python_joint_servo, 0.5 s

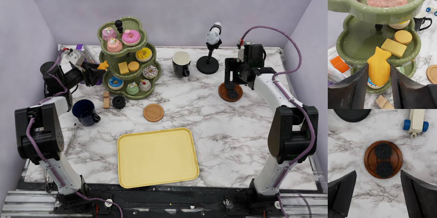R joints 3 103 80 -21 1 0, 477 -276 131, 71 4 -71, 5 -100 0, 75. L joints 14 103 56 45 56 1, 476 274 187, 73 -68 -4, -68 -73 2, 35. Camera -165 16 955, 51 0 -86, 1 -100 0
right.servo_j([0.059, 1.804, 1.388, -0.362, 0.014, -0.007])
right.gripper.move(0.075)
left.servo_j([0.238, 1.797, 0.976, 0.781, 0.984, 0.011])
left.gripper.move(0.035)

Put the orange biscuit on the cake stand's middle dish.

left.servo_j([0.273, 1.850, 1.067, 0.807, 1.047, -0.015])
left.gripper.move(0.000)
